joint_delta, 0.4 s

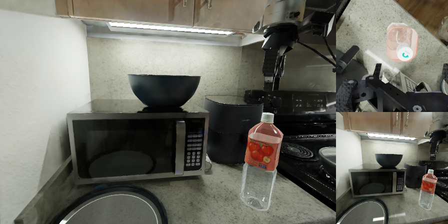R joints 7 -16 -4 -116 -1 100 -18, 473 23 369, -2 0 -100, -38 92 1, 88. Camera 181 494 402, 88 -43 -21, -44 -90 3

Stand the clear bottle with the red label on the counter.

done
